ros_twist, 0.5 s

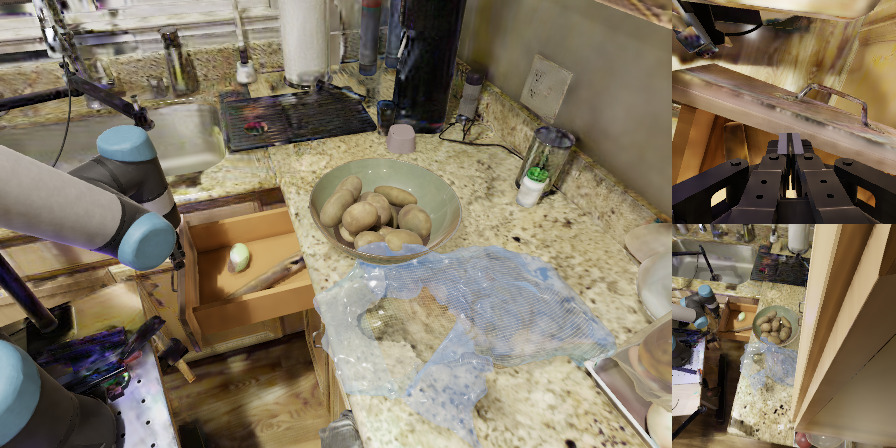R 239 268 -19, 0 0 -100, -12 99 0, 1. Camera 259 -353 606, 36 62 -70, 86 -50 0

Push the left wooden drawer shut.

twist: {linear: {x: -0.045, y: 0.011, z: -0.027}, angular: {x: 0.00, y: 0.00, z: -0.42}}
gripper: {position: 0.000}
